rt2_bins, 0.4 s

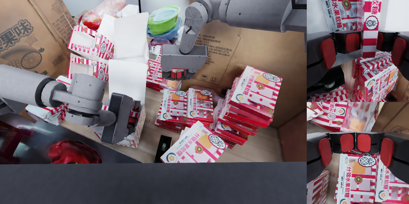R 720 -122 206, 40 -3 -92, -8 -100 0, 1. L 515 103 122, 49 -14 -86, 82 -27 51, 3. Base. Head 0 54. Camera 137 0 801, 58 1 -82, -1 -100 -1

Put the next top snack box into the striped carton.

0 128 128 128 128 128 128 255 130 128 121 126 128 130 255 128 128 128 128 128
